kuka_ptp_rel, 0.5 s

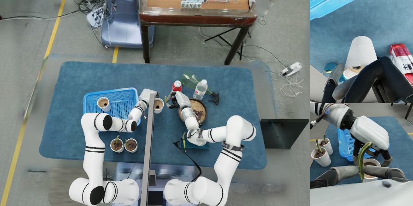R joints 73 -63 14 -120 -2 62 -4, 452 -74 254, 7 84 -54, 99 -10 -3, 6, tips -4 102 108, -18 106 142, -21 81 87, -36 80 73, -52 81 66. L joints -101 -82 8 -89 1 45 18, 483 -8 158, -11 -47 -87, 97 -25 1, 70, tips 5 79 136, 16 140 148, 23 71 93, 31 80 72, 46 87 62. Camera 16 -29 1314, 38 2 -93, 1 -100 -2

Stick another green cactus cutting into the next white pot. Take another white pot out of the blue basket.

R: PTP_REL {A1 8.73, A2 -13.53, A3 5.29, A4 8.53, A5 14.02, A6 10.70, A7 2.74}
R: GRIP(2.3)
L: PTP_REL {A1 0.19, A2 -0.04, A3 -0.21, A4 0.20, A5 0.07, A6 -0.29, A7 0.02}
L: GRIP(44.7)
